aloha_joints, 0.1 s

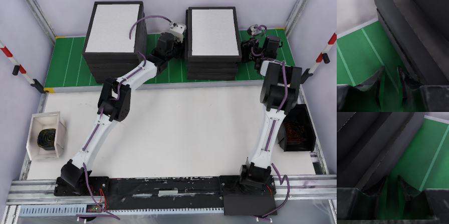R joints -14 136 90 19 -43 -11, 600 -337 56, 80 51 -32, 50 -86 -15, 17. L joints -32 161 139 3 -3 -1, 629 -80 65, 82 -47 -33, -49 -87 2, 19. Camera -177 -51 953, 46 3 -89, 0 -100 -4
[-0.560, 2.813, 2.433, 0.045, -0.044, -0.021, 0.23, -0.247, 2.376, 1.575, 0.331, -0.753, -0.188, 0.21]

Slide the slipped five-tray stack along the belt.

[-0.563, 2.813, 2.433, 0.047, -0.043, -0.022, 0.24, -0.269, 2.385, 1.641, 0.246, -0.697, -0.228, 0.22]
